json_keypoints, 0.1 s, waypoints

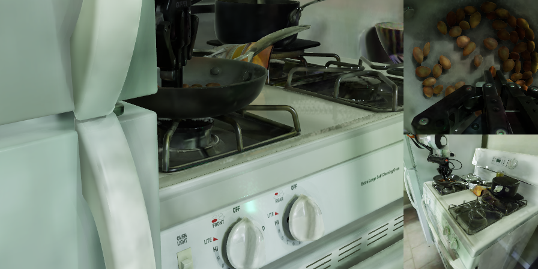R 548 363 64, 1 1 -100, -50 87 0, 9. Camera 59 774 209, 69 -65 -30, -68 -73 0
{"arm": {"points": [546.8, 361.7, 183.6, 555.7, 350.1, 63.6, 541.1, 375.5, 63.6]}}

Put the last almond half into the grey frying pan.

{"arm": {"points": [547.5, 360.1, 184.9, 553.7, 352.2, 64.9, 543.6, 369.8, 65.0]}}
